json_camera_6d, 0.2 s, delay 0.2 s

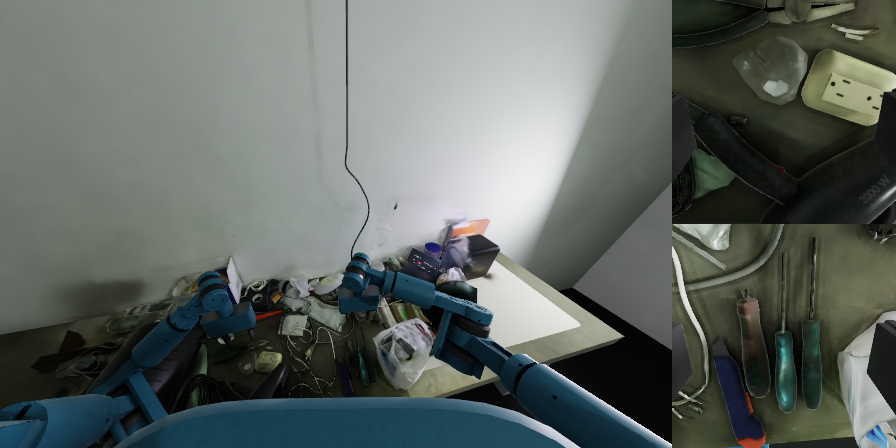R 82 360 732, 2 83 55, 99 -7 7, 72. L -350 415 685, 3 85 52, 97 -15 20, 72. Base. Camera 867, -3 -85 -53
{"right": {"position": [0.082, 0.360, 0.732], "rotation": [-0.099, -0.549, 0.830, 0.995, -0.073, 0.070], "gripper": 0.072}, "left": {"position": [-0.350, 0.415, 0.685], "rotation": [-0.250, -0.500, 0.829, 0.968, -0.152, 0.201], "gripper": 0.072}, "base": [0.000, 0.000, 0.000]}

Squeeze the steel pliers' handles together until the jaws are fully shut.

{"right": {"position": [0.082, 0.360, 0.732], "rotation": [-0.099, -0.549, 0.830, 0.995, -0.073, 0.070], "gripper": 0.072}, "left": {"position": [-0.357, 0.413, 0.686], "rotation": [-0.252, -0.503, 0.827, 0.967, -0.152, 0.203], "gripper": 0.072}, "base": [0.000, 0.000, 0.000]}
